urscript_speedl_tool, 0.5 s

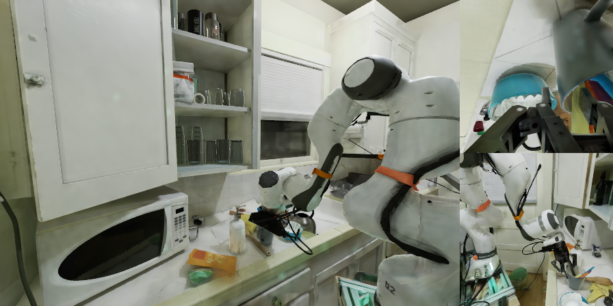R 211 422 809, 22 80 56, -79 -19 58, 37. Camera 516, 0 9 100, 100 1 0

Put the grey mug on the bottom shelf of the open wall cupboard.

speedl(in_tool([-0.001, 0.000, -0.001, 0.01, 0.00, 0.00]), a=5)
rq_move(254)
